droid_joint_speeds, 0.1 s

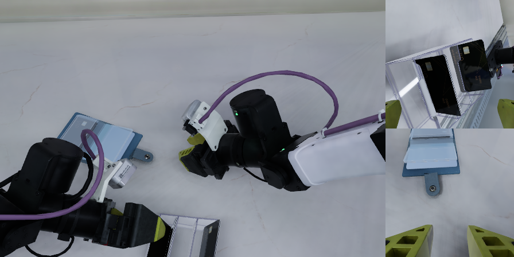R joints 35 101 40 25 -22 -15, 317 -8 58, 40 74 -54, 88 -48 1, 32. L joints -35 64 21 -5 42 -31, 147 64 87, 2 -83 -56, -36 -53 77, 90. Camera -98 -5 710, 58 -2 -82, -3 -100 0

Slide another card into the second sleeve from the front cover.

[0.00, 0.00, 0.00, 0.00, 0.00, 0.00, 0.67, 0.13, 0.10, -0.10, 0.26, 0.27, 0.72, 0.00]
